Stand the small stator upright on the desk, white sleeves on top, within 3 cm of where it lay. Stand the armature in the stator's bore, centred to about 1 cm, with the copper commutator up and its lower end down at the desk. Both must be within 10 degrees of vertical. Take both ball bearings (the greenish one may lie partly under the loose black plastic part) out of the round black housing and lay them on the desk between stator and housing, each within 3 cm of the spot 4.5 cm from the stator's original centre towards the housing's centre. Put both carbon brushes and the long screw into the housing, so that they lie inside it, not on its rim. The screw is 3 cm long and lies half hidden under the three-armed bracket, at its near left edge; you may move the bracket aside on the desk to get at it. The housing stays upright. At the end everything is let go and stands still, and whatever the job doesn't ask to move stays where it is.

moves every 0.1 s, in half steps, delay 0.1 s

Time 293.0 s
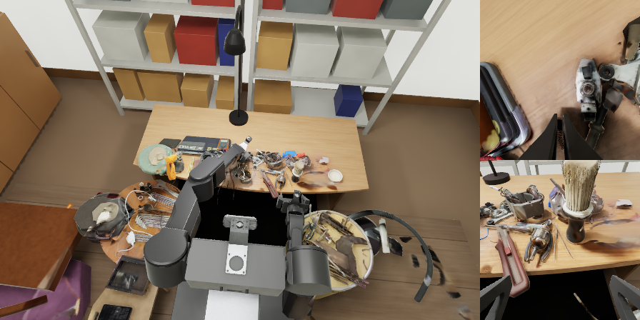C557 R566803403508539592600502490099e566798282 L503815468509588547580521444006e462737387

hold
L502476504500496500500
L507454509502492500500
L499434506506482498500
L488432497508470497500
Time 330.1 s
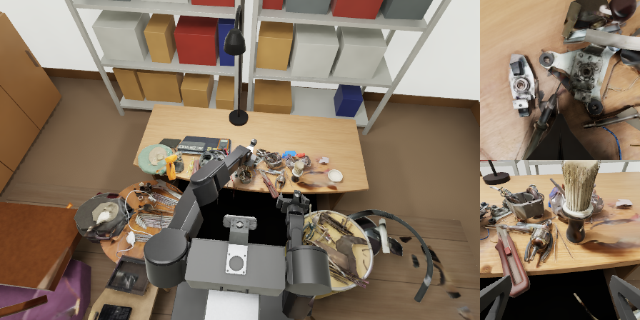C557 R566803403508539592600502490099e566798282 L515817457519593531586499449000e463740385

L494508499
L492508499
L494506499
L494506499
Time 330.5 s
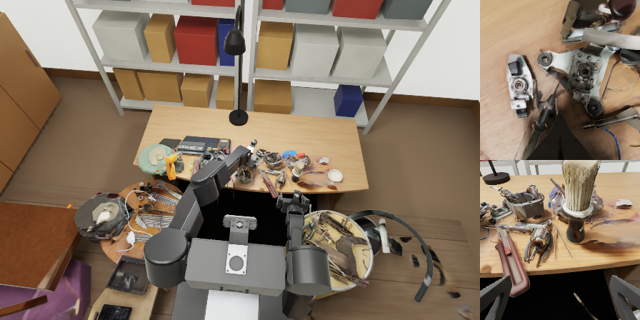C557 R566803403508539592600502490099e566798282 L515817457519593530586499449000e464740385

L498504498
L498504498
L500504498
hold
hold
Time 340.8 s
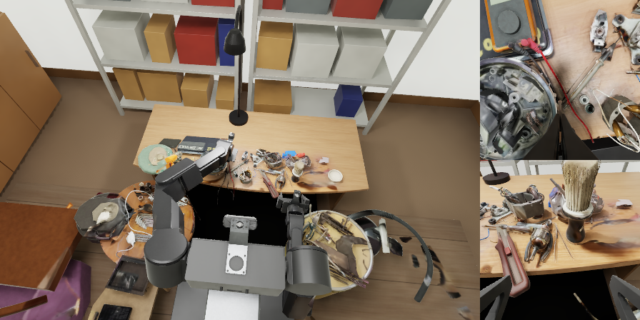C557 R566803403508539592600502490099e566798282 L485797448506597525596501473002e428739384

L458498477494496499499
L479502484
L497522488
L509536489
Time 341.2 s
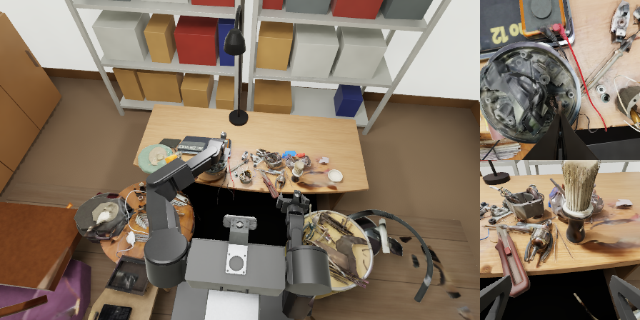C557 R566803403508539592600502490099e566798282 L478795447505597524597501475002e421738382

L507544489
L507540491
L505534494
L503532494e512502503
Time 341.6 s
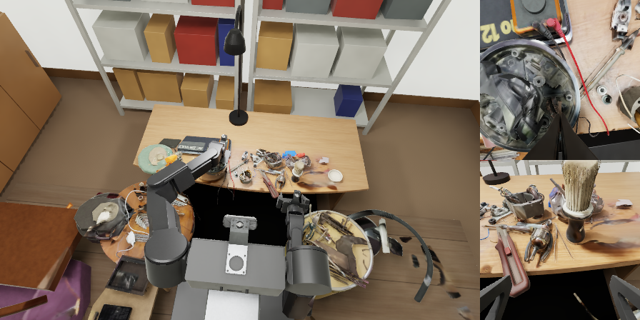C557 R566803403508539592600502490099e566798282 L479799446506597525596501474002e422740382

L503534494e512502503
L498530496
L502528500
L506522498
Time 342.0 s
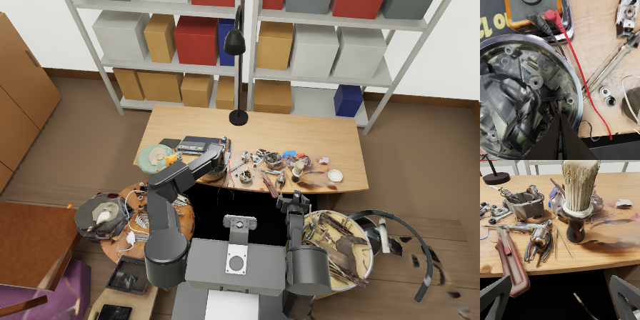C557 R566803403508539592600502490099e566798282 L479803446507597524597500474002e422741382

L506518496
L503516494
L503516494498498502514
L503516494498498502510
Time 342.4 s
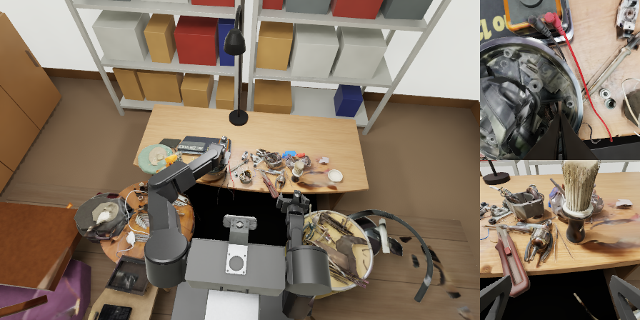C557 R566803403508539592600502490099e566798282 L479803447507597524597500474003e423741382

L505516494496500502507
L503514494
L500510496
L498506496
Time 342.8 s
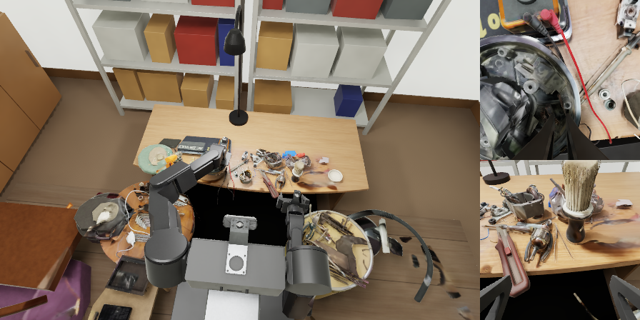C557 R566803403508539592600502490099e566798282 L480805446506597524597500474012e424741382

L498504498
hold
hold
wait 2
R496494526486504499460 L498480502
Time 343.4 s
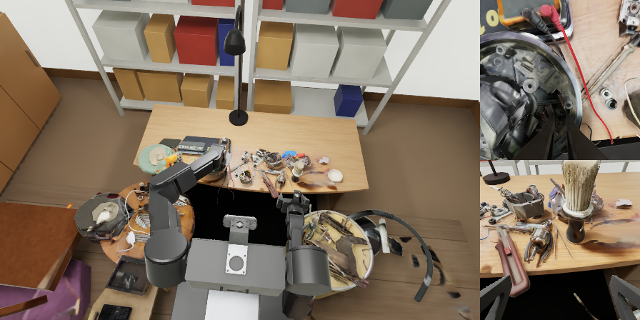C557 R566803403508539592600502490099e566798284 L479805446506597523597500475012e424741382

R490488551472508500460 L499460506
R480462578478506500460 L497432510
R474466574478506502465 L495408512506502498500
R484488549480504502481 L497414512508504497500
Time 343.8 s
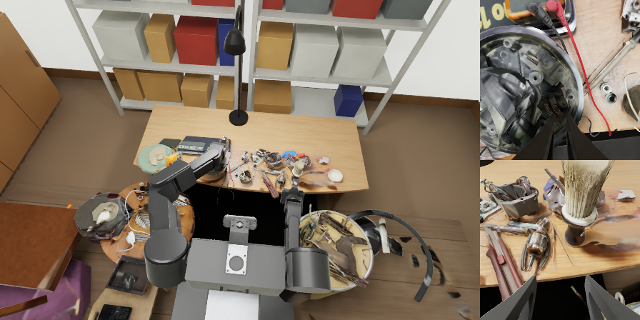C557 R566801412513556582599499485042e564798297 L478801445504598520597501476012e423739382

R484494546480504502494 L485438485508504497500
R486494545474506498500 L474454456
R481484556478504500500 L468456449504504498500e432470480
R481480556482504501500e501474588 L469472442e436472477
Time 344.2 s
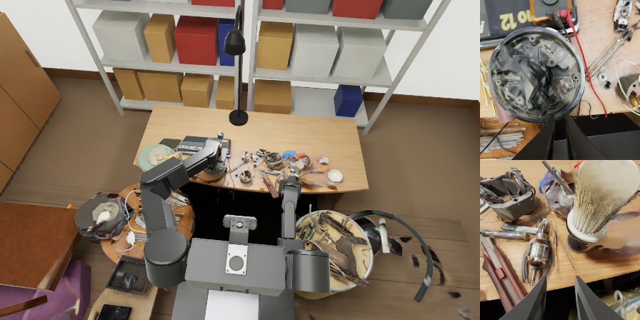C557 R564799422517570569598496481028e562795316 L472791440505598521598500478012e414734381

R486492549476506500500e505470584 L473478436504508500500
R486494549474504498500 L475472436506508498500
R493492535488502499500 L485480459504506498500
R487494533488502499500 L484492453502506498500
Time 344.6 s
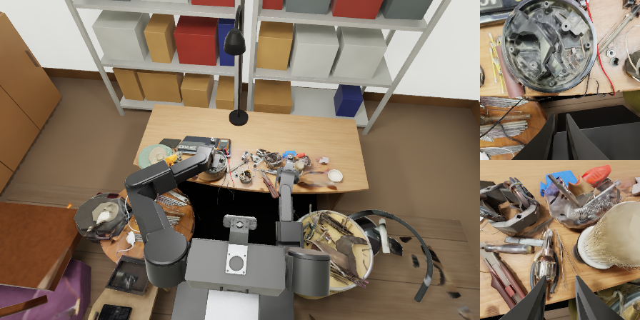C557 R562796429519579558597493477028e562790330 L467788431505597522597500477012e404731376

R485504531476504500500 L475490442e456480476
R480492552474504500500 L464488429e443474467
R485484539488502499500 L470486454
R487506533480504500500 L485478461506504498500
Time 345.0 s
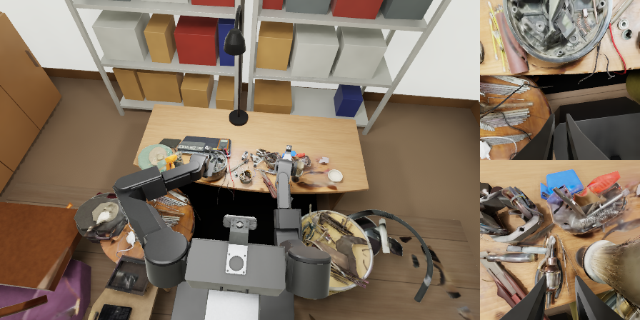C557 R561795436521586547596490475028e561784342 L460790420504598520597501477012e396730371

R488532529466508499500 L484480447504504498500
R487514533478504500500 L482482457504506498500
R488522519482502499500e499470536 L488490481
R496550498478504500500e502482520 L504492496e498482502
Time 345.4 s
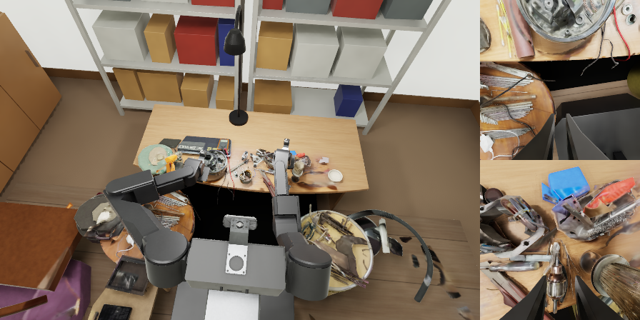C557 R560797442523592532595486473028e559777352 L456788413505598521597500477012e391728368

R498560496476502500500 L510490497e500480506
R498540498482504501500 L506486496
R498522502490502501500 L506480503
R494518502 L504486502
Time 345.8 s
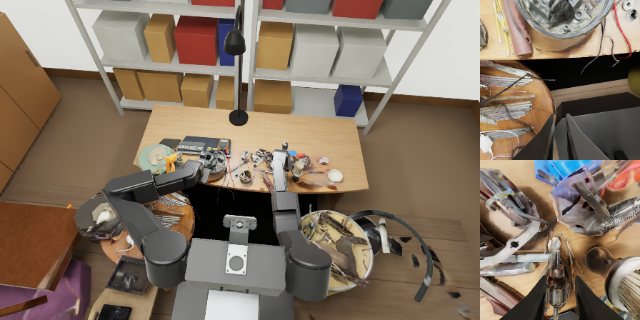C557 R560807441525595519594481473028e559775354 L457788412506597522597500475012e390727368

R494520499496500502500 L500490502
R492520497 L498496500
R492518499496500502500
R492518499494500502500 Le500486504
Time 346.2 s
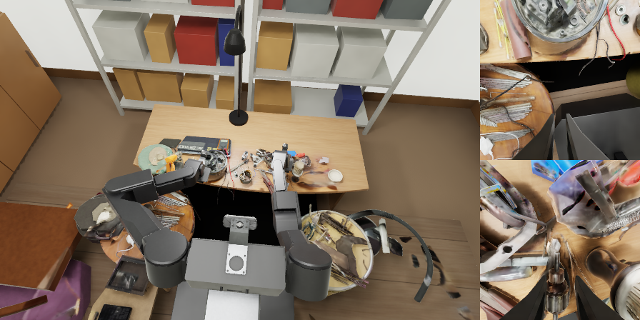C557 R561809441525595517594480473028e559774355 L458787413506597523597500475012e390726368

R492518499 Le502486506
R490510503
R488502503
R488500503
